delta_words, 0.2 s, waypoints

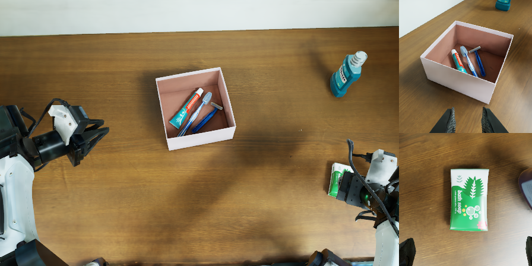R 392 790 176, 11 90 43, 97 0 -25, 82. L -208 684 285, 75 39 53, 59 -2 -81, 20. Camera 907, 1 93 37, 100 -1 0

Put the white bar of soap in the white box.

R right 0 tipaway 0 open 1 L right 5 up 8 near 4 tipaway 3 cw 2 tipright 2 close 1
